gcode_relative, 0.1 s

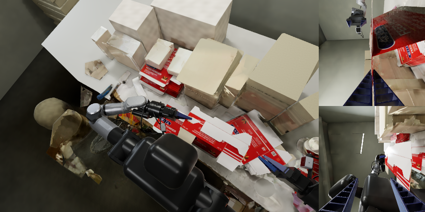R 270 -306 372, 22 97 0, 0 -1 -100, 69. L 277 41 281, 19 -98 -2, 1 2 -100, 5. Camera 117 -117 1176, 14 35 -92, 54 -81 -23

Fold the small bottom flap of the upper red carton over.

T1 G91 G1 X0.0 Y0.0 Z0.0 A0.0 B0.0 C0.0 S68.9
T2 G91 G1 X-0.2 Y5.4 Z-3.9 A0.2 B0.2 C0.2 S0.0
